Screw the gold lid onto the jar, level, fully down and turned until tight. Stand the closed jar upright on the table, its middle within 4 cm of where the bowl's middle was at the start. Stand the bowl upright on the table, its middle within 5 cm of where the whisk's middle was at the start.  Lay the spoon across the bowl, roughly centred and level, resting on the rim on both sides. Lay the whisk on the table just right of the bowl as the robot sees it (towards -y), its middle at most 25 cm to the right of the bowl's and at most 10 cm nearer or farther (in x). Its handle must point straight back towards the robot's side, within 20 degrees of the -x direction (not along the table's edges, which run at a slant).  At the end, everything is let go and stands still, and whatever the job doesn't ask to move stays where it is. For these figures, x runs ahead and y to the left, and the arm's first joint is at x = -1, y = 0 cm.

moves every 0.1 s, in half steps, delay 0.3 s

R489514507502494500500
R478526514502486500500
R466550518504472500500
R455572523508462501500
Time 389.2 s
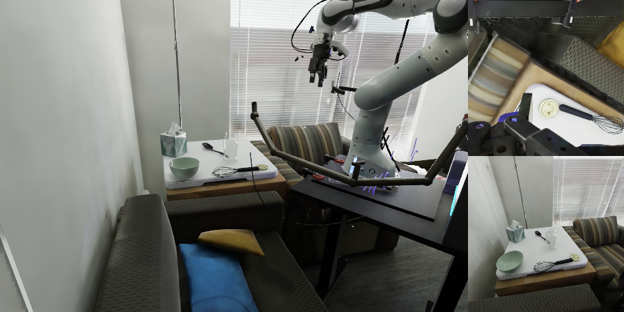C521 R595535561488596474436472428087e679468487

R464562520506470499500
R465568522508466499500
R463570526508462501500
R467562524508464501500
R463570524508462501500
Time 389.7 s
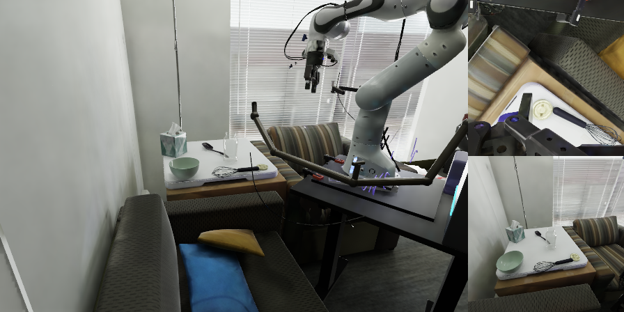C521 R589544562492596474448474418087e675464493

R459576528510458501500
R465568526510462501500
R463574526510460501500
R461576528510458501500
R465566524508464501500
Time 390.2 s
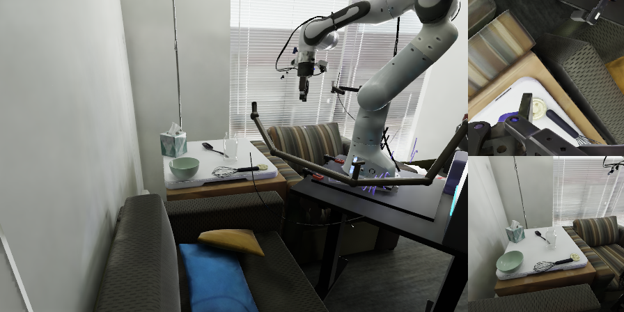C521 R582556565498597477469477408087e668459502

R461572524508462501500
R459576528510458501500
R463568526508462501500
R461572526508460501500
R458576529510456503500
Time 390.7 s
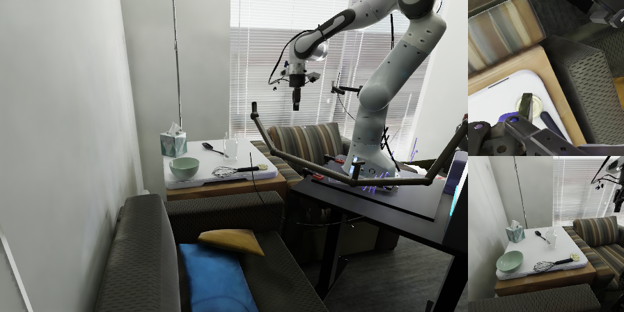C521 R575569568502598481491481402087e658455510

R462564530510462503500
R458568529508460503500
R454572531508458503500
R458562531508462503500
R454568533507460505500
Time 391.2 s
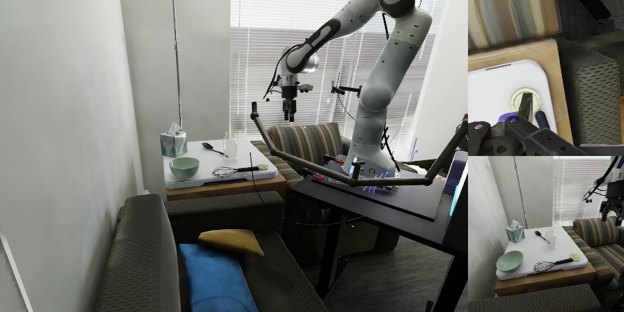C521 R568583571506599486516485402087e643454518

R448574532507458507500
R452564529505464507500
R449568526505462507500
R444572528505460507500
R449562526503466506500
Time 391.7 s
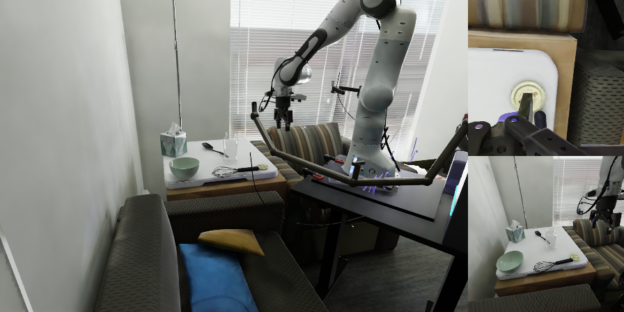C521 R562595574507599491538489408087e630455523

R447570526503464506500
R443576528505460509500
R447566524505464509500
R447570524505462507500
R449568524505462507500
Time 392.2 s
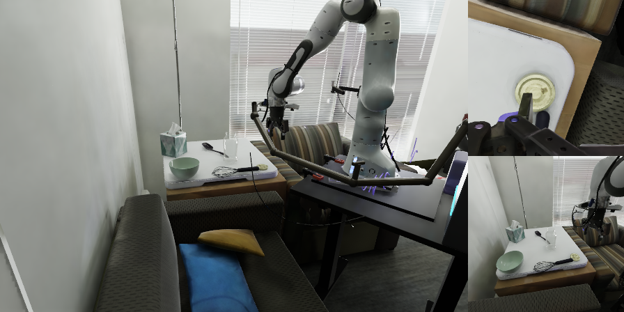C521 R555608577505600495560493420087e614460528

R451564527505464509500
R455560525503468508500
R461550524503474508500
R465540522503478506500
R470532519503482506500
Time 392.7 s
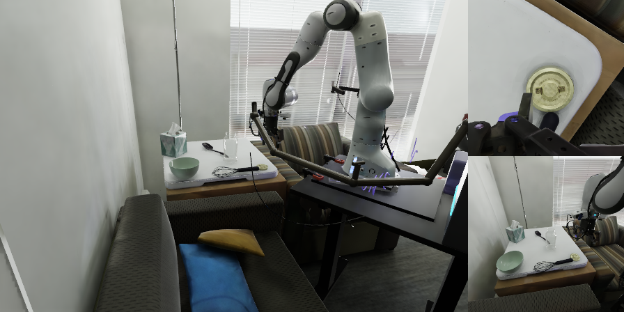C521 R549619579504600498575496434087e603465532

R472524515501486506500
R476518513501488506500
R479516512501490508500
R481516512501490508500
R481516510501488508500
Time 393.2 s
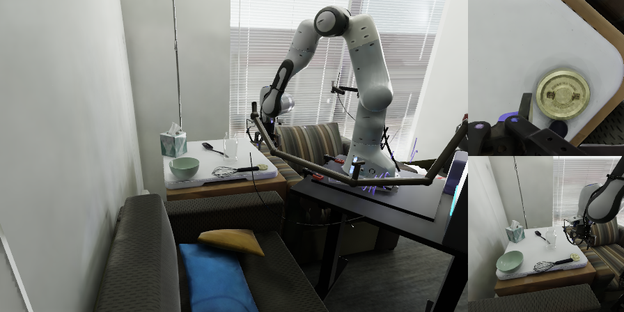C521 R545626581504600499582497442087e597470535

R483514510501490506500
R483510510501492506500
R485504508501496506500
R485500508501496506500
R487498509501498506500
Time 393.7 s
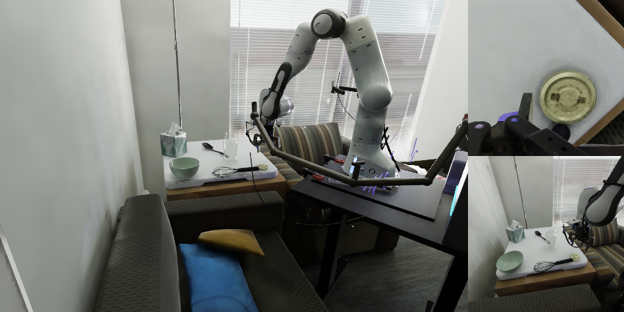C521 R544629581503600500585498447087e595472537

R487498509
R491498507
R493500505
hold
hold
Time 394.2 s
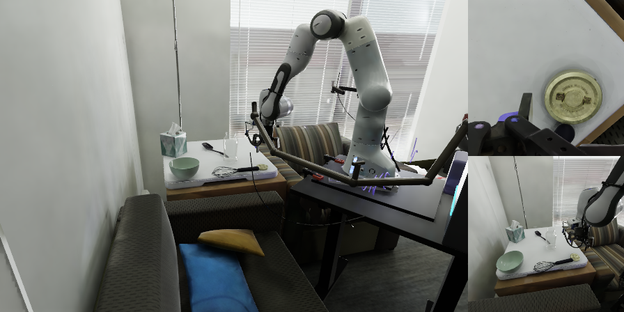C521 R543629582500600500585500448087e594472538

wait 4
R493514493500498500500
R483528486
R478546477500494500500
R479556473
R481556476500494498500
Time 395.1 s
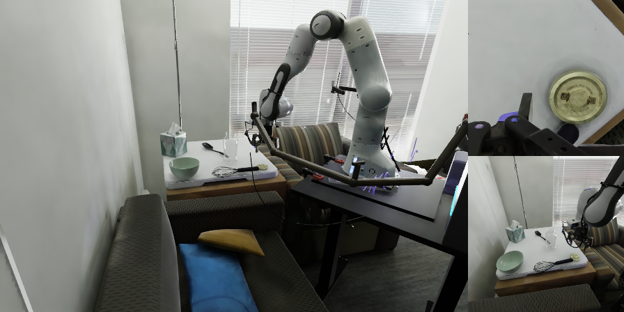C521 R542630581499600500586501449087e593474539

R488542485
R493534493
R496528498
R498524500
R498524498
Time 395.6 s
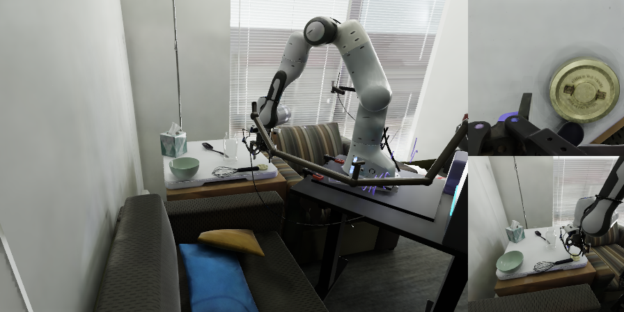C521 R539638577500600500587500452087e588479540

R498516498
R498516498
R500514498
R502516498
R504516498
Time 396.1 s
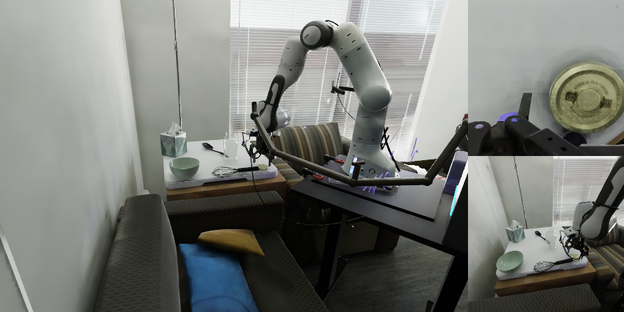C521 R539642577500600500588500452087e586482541

R502512498
R500506500
hold
hold
hold
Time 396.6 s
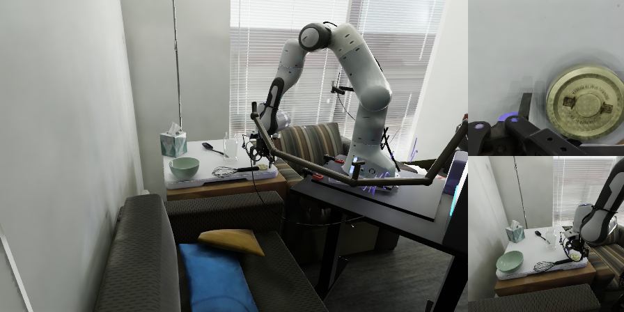C521 R540645576500600500588500452087e584483542

hold
R500500500500502500460
R502500500500502500460
R500500498500502500460
R500500498500502500460
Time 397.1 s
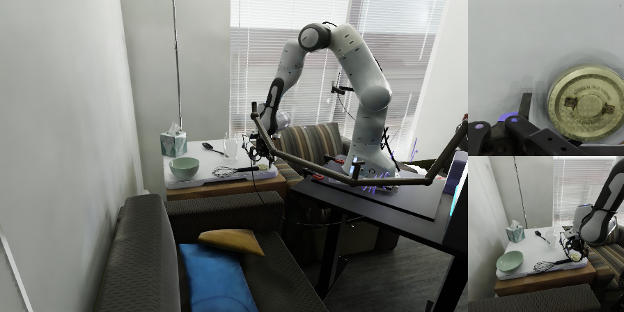C521 R540645577500600500588500452080e584484542

R500500498500500500460
R500500498500500500460
R500500498500500500460
R500500498500500500460
hold
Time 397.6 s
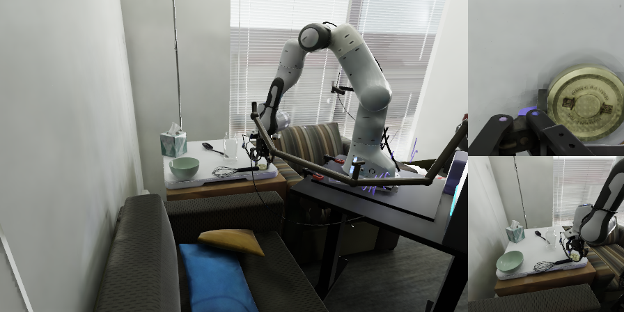C521 R540645577500600500587500452064e585483542

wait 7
R502478498
R502458498
R502420498500494500490
R504386498500488500490
R508348497498478498490
R514324498498472496490
R522358499499476494490
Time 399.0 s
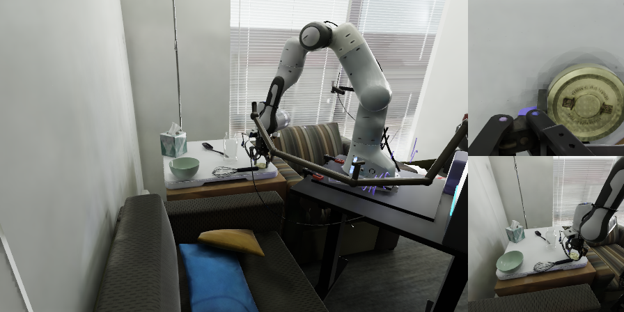C521 R537640577498600501588502453064e588480541

R505364507499472494490
R488372515499466494490
R454380533499462494490
R424384548499460494490
R404392562501460494490
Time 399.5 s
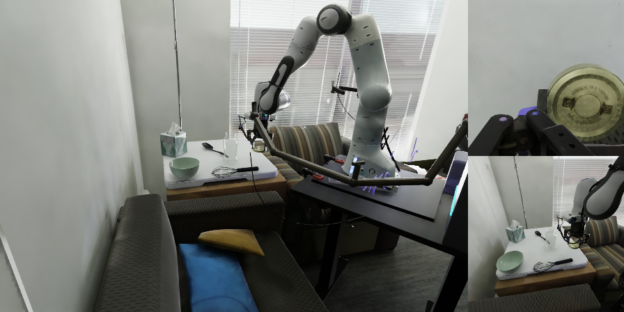C521 R533616578498600501594503465064e600468535

R394400566499460494490
R390408568499460494490
R387416572499462492490
R391428570499464492490
R396434567499464492490
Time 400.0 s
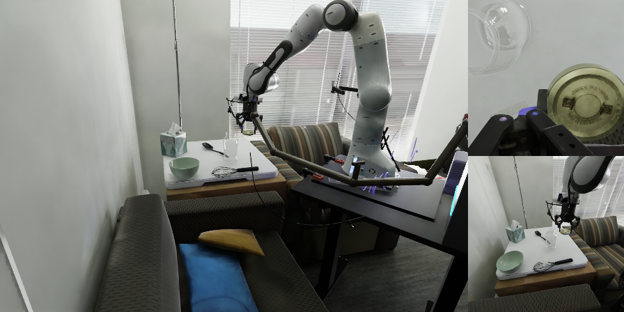C521 R513593587496600501599504489064e601467534

R417450557499470492490
R434462547499476492490
R464480534499482492490
R483490522499488492490
R498496516499490492490
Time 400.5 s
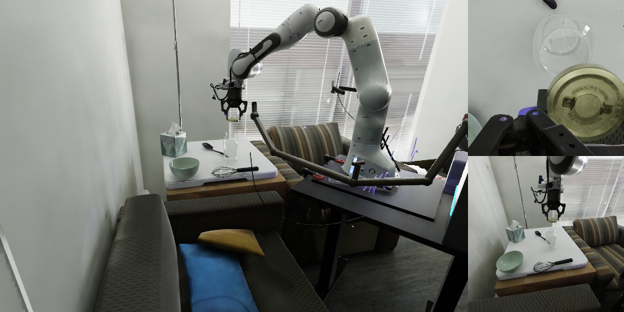C521 R497582595496600501600504504064e596472538

R505496511499492492490
R507494509499492492490
R509492507499494492490
R507492507499494494490
R504496504
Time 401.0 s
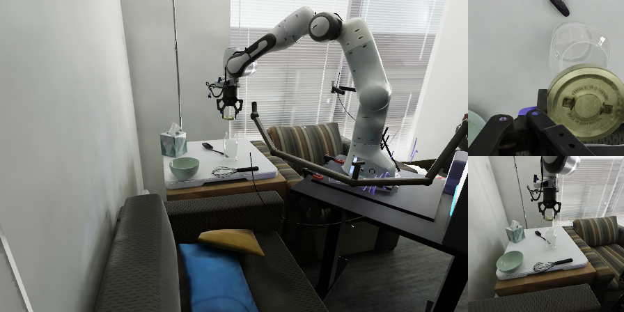C521 R494582598498600501600502507064e592475540

hold
hold
hold
hold
hold
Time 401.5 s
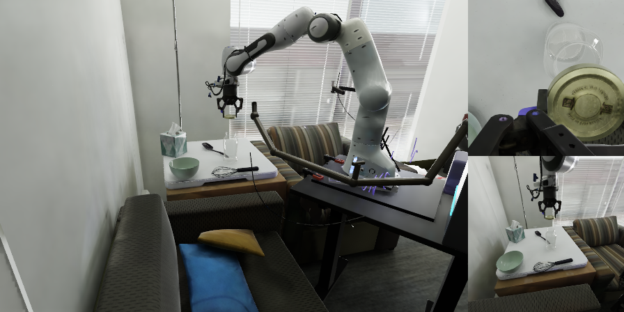C521 R495581598500600500600500509064e592476541

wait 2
R502514500
R504530500
R506554503
R507572505
R507578507
R507576509
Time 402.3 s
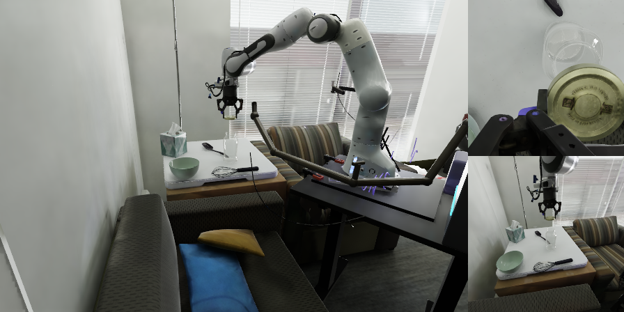C521 R495584598502600499600499509064e591477541

R505560509503500506490
R503546506503500506490
R502532504503500506490
R500524502503500506490
R500520502504500504490
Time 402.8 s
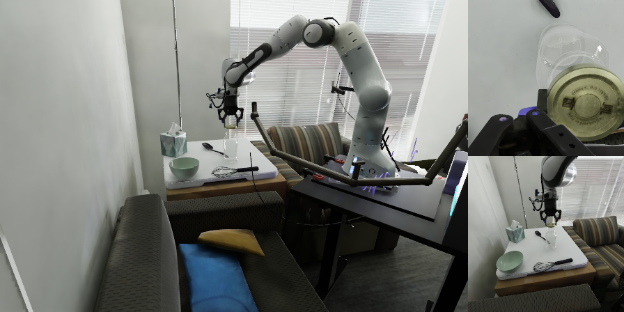C521 R496596599502600499600498509064e588480543

R500520500
R500520500
R500522500503502506490
R500524500503502506490
R500526500
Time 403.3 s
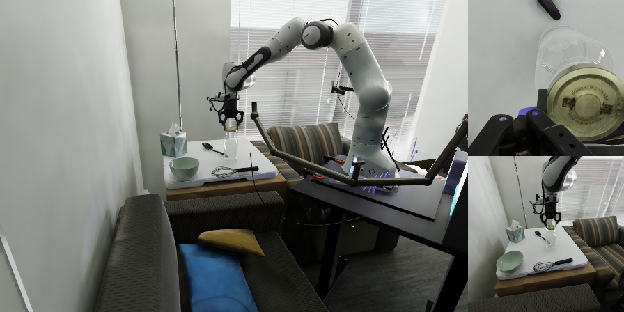C521 R497600599502600499600498510064e587482544

R500520500
R500520498
R502522498
R502520498
R502518498
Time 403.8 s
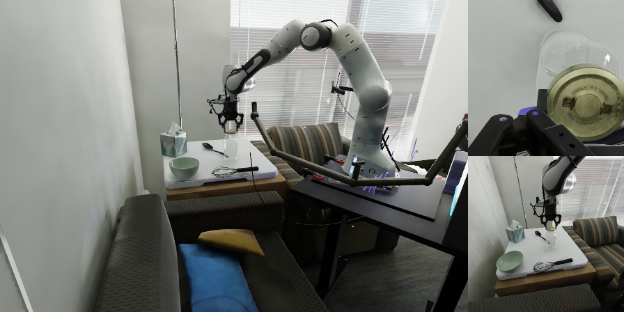C521 R496603599502600500600498510064e586483545

R502518498
R502518498
R502518498
R502518498
R502518498
R504518498
R504516496
R504522496500516502490
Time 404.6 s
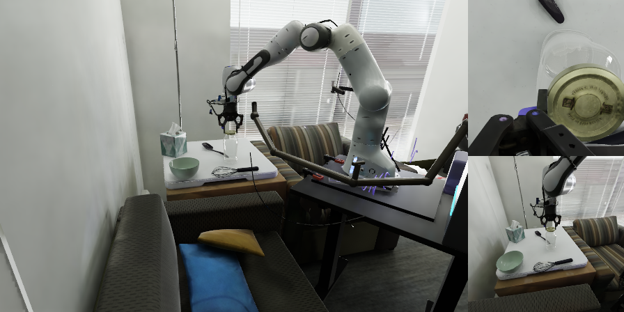C521 R496603600501600500600499510064e586483545

R504526496500532500490
R504526496500558500490
R504526496500580500490
R504526496500602500490
R505526494500618500490
R503520494502628500490
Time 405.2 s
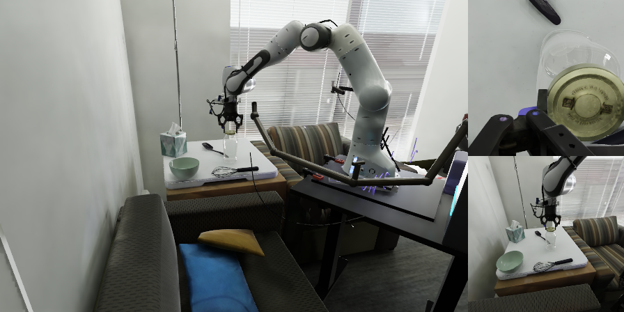C521 R496603600501600500599499489064e585483544

R503518494502632500490
R505518494500634500490
R505518494500636500490
R505518494500636500490
R505518494500636498490
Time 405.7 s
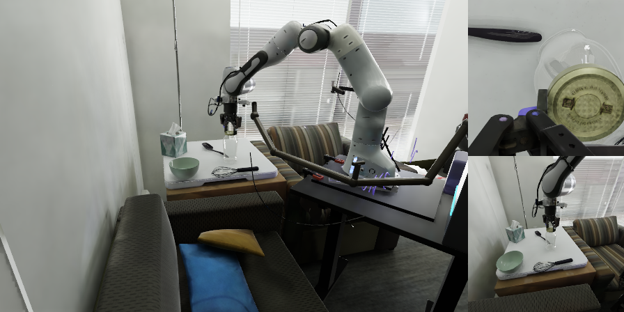C521 R496604600501600500563500423064e583484541

R507518495500636498490
R507518495500636498490
R507518495500636498490
R507518495500636498490
R507518495500634498490
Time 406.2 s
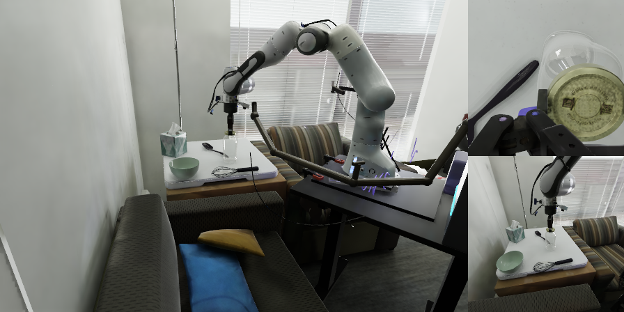C521 R496604600500600500476500403064e581485536

R507518495500634498490
R507518495500636498490
R507516495498636496490
R509516493498636496490
R507516493498636496490
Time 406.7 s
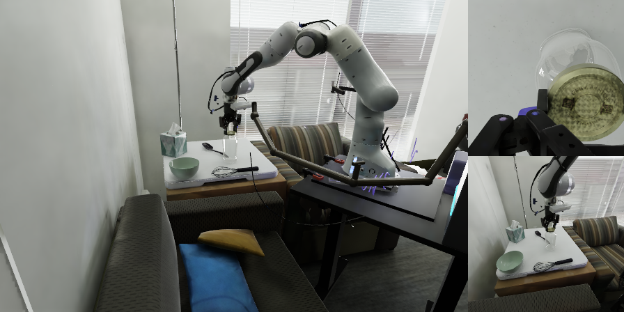C521 R496604600500600500416500446064e578486532

R505516493498636498490
R503516492498636498490
R503516490496626498490
R503516490496616498490
R503522488496596498490
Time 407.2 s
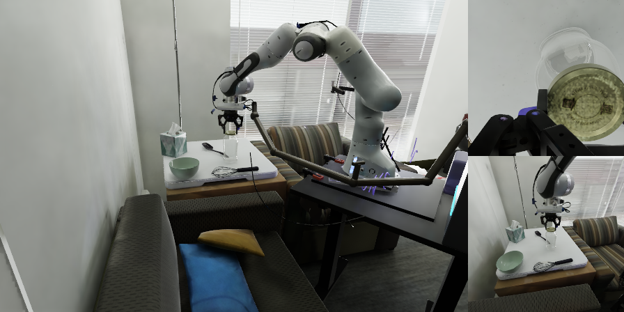C521 R496605601500600501404500528064e576487528

R506526487496580496490
R506532487496568496490
R508536485496564496490
R508536485496546496490
R508536485496530496490
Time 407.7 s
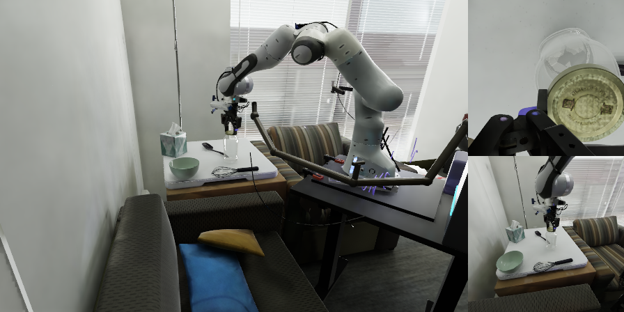C521 R496605601500600500438499578064e574489525

R508536485496518496490
R508536485496512496490
R508536485496510496490
R508536485496510496490
R508536485496508496490
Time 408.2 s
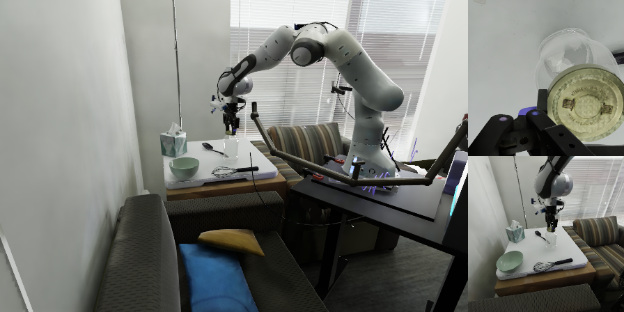C521 R496605600500600501448499586064e574490524

R508536485496508496490
R505518493496508498490
R500500500498508500490
R500500500498508500523
R500500500498508500523
R498500498498508500523
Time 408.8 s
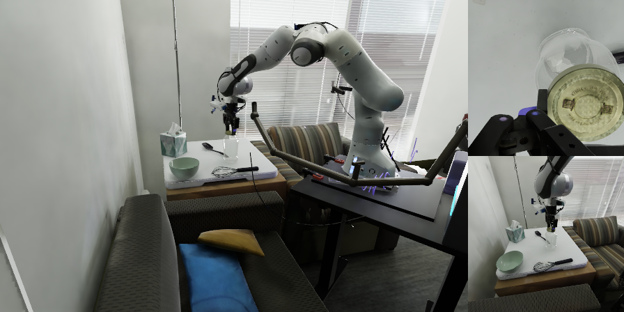C521 R496605600500600501449499586064e574490524

R498498498498508500517
R494494495498506500508
R493492495
R494492495
R496496498
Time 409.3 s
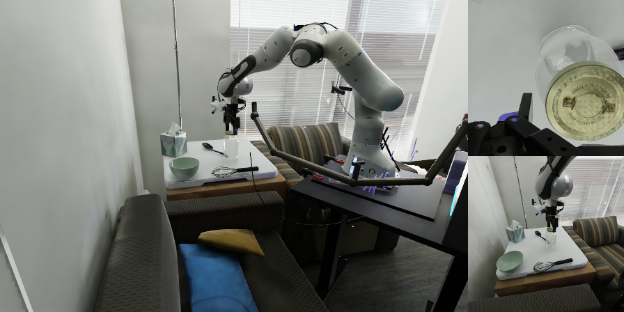C521 R497605601500600500451500587087e573490523

hold
hold
hold
hold
R502482500
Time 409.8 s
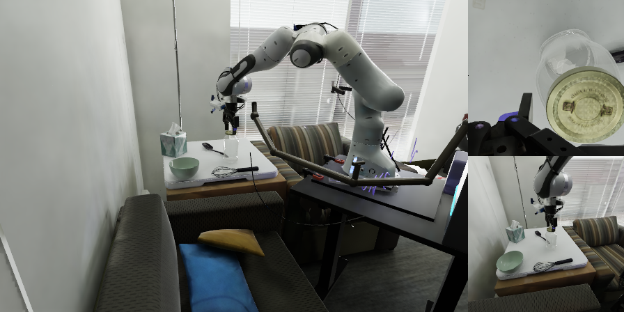C521 R496604600500600500452500588087e573490523

R502460500
R505446493500488500465
R508438481500480500465
R516450468500464500467
R525464457500450500476
R536480452498442498486
R540488448498440498495
R538492446500438500500
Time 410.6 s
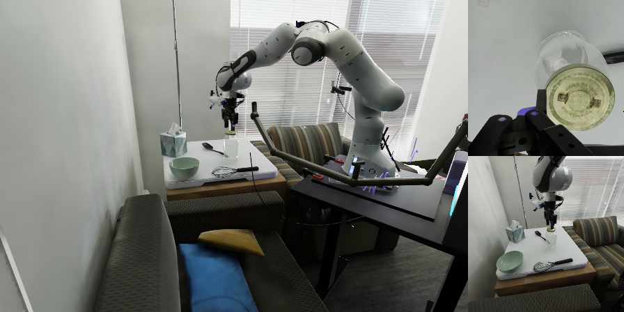C521 R495597599500600501440500580053e575487521

R536490446500438502500
R534490448502436504500
R532488447502436504500
R532488447502436504500
R532488445502436504500
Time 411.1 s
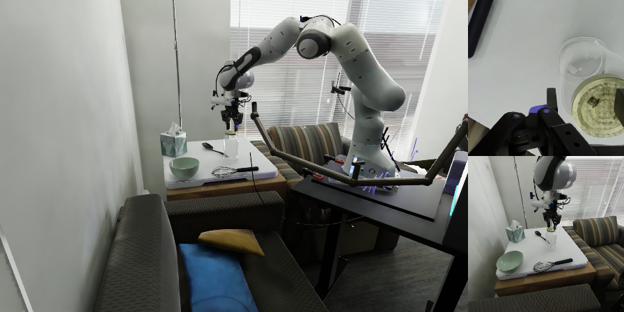C521 R500597591503600500416502554051e579482519

R530488447501436506500
R530488447503434506500
R532488447503434506500
R532488447503434506500
R530488445503434506500
